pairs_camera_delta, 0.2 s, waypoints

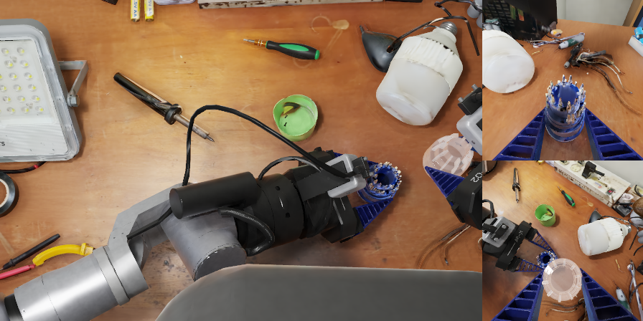R 236 -5 706, -41 -27 87, 72 -69 12, 48. L 190 31 843, 88 -20 43, 32 91 -25, 51. Camera 880, -5 -23 -97

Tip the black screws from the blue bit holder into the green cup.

R: position x=+0 y=+0 z=+0 rotation rx=+0.1 ry=+0.0 rz=+0.0 grip=-43 | L: position x=+3 y=+6 z=+20 rotation rx=+0.2 ry=-0.3 rz=+0.3 grip=-41
